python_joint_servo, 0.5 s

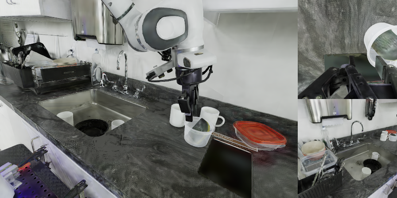R joints -7 4 -29 -130 -2 147 53, 467 -352 145, 15 -19 -97, 99 4 14, 36. Camera 16 -456 360, 80 48 -37, 54 -84 8
arm.servo_j([-0.130, 0.073, -0.502, -2.272, -0.042, 2.565, 0.930])
arm.gripper.move(0.036)

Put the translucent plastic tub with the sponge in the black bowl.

arm.servo_j([-0.126, 0.148, -0.491, -2.224, 0.005, 2.603, 0.977])
